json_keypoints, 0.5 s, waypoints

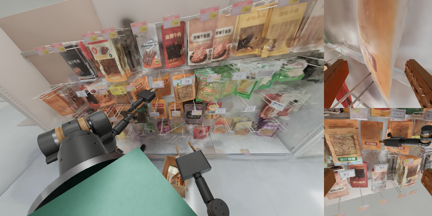R 378 270 800, 45 89 5, -89 45 -1, 72. L 600 779 885, 99 13 10, -14 99 0, 47. Base. Head 49 43. Camera 126 40 1356, 45 64 -62, 73 -66 -16
{"right": {"points": [323.6, 163.7, 793.8, 418.9, 249.6, 799.8, 337.2, 291.3, 799.2]}, "left": {"points": [481.6, 762.4, 873.7, 595.5, 811.5, 885.2, 604.4, 745.6, 885.2]}, "base": [0.0, 0.0, 0.000], "head": [0.852, 0.751]}

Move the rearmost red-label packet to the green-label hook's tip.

{"right": {"points": [323.8, 163.5, 793.7, 419.1, 249.4, 799.8, 337.3, 291.1, 799.2]}, "left": {"points": [506.6, 766.5, 876.5, 620.4, 815.9, 888.0, 629.5, 749.8, 887.9]}, "base": [0.0, 0.0, 0.001], "head": [0.849, 0.752]}
